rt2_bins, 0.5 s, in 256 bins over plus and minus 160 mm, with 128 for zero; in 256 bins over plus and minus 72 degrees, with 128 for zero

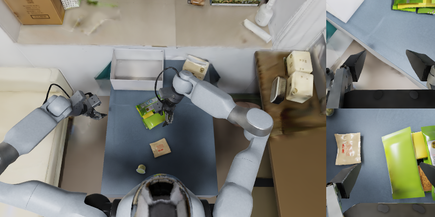R 454 6 91, -28 35 -90, 92 37 -14, 97. L 484 301 133, 29 -41 -86, -81 -59 1, 70. Camera 38 8 1307, 36 -2 -93, 1 -100 2

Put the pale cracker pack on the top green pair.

0 53 95 120 144 135 117 1 128 128 128 128 128 128 72
